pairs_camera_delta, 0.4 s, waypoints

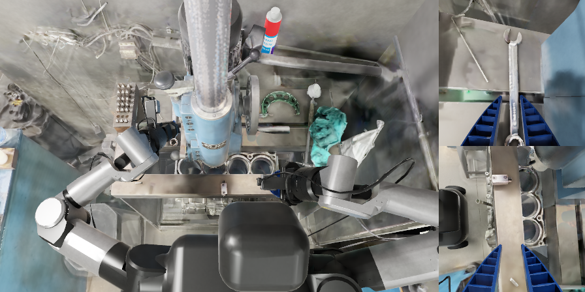R 167 117 956, -38 10 92, 5 -99 13, 28. L -182 -80 1111, 17 -34 93, 96 -14 -23, 27. Camera 1048, 0 -36 -93

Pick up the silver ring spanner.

R: position x=+0 y=+1 z=+0 rotation rx=-0.3 ry=-0.1 rz=+0.1 grip=-1 | L: position x=+10 y=+1 z=+30 rotation rx=-0.1 ry=+0.1 rz=+0.0 grip=-1
